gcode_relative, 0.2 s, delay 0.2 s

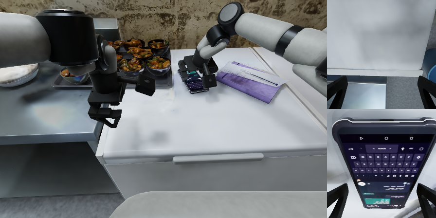R 612 -57 22, 32 9 -94, -27 96 0, 89. L 365 193 85, 5 2 -100, -100 -3 -5, 89. Base. Camera 66 59 401, 70 1 -72, 0 -100 -1

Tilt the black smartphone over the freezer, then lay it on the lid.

T1 G91 G1 X0.1 Y0.7 Z-2.1 A0.3 B0.1 C-0.1 S89.9
